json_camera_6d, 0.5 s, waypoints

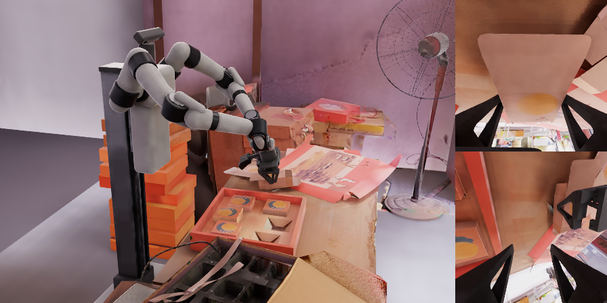R 174 86 1822, 28 72 63, 13 -68 72, 58. L 177 102 1996, 34 88 34, 8 -38 92, 88. Camera 824, 0 -94 -34
{"right": {"position": [0.174, 0.086, 1.822], "rotation": [-0.951, 0.122, 0.284, 0.129, -0.679, 0.722], "gripper": 0.058}, "left": {"position": [0.177, 0.102, 1.996], "rotation": [-0.938, 0.285, 0.196, 0.077, -0.382, 0.921], "gripper": 0.088}}

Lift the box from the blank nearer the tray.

{"right": {"position": [0.174, 0.086, 1.822], "rotation": [-0.951, 0.122, 0.283, 0.128, -0.680, 0.722], "gripper": 0.060}, "left": {"position": [0.179, 0.106, 1.996], "rotation": [-0.938, 0.293, 0.187, 0.078, -0.348, 0.934], "gripper": 0.083}}
